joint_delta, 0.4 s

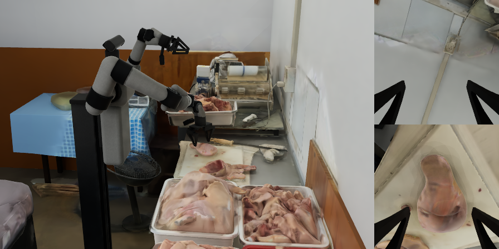R joints -61 -14 -87 -77 -23 39 -76, 356 205 54, 8 -8 -99, 65 76 -1, 89. L joints 34 73 127 -136 21 -46 -82, 274 257 498, 93 2 -37, -15 94 -32, 89. Camera 509 -1748 861, -11 93 -34, 99 12 0

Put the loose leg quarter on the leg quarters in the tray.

R545482480543484485529499
